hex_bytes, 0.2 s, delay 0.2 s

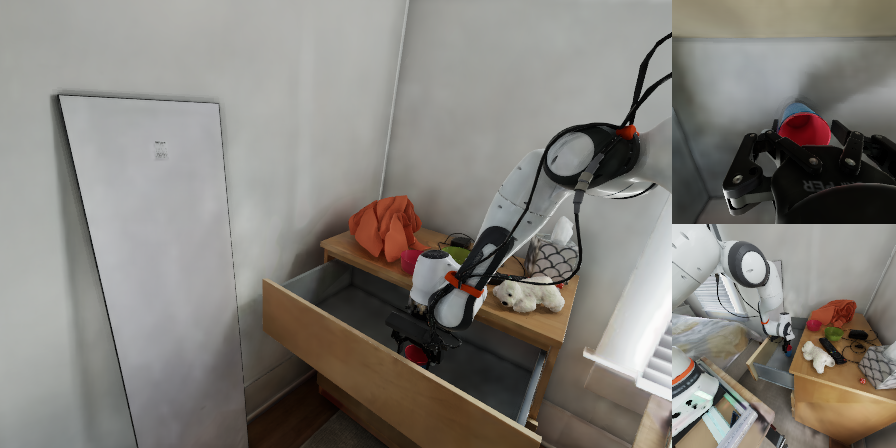R 275 681 744, -1 100 0, -76 0 65, 88. Camera 504, 3 35 94, 100 -7 0

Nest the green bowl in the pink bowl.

7FC7F96E0800800800016
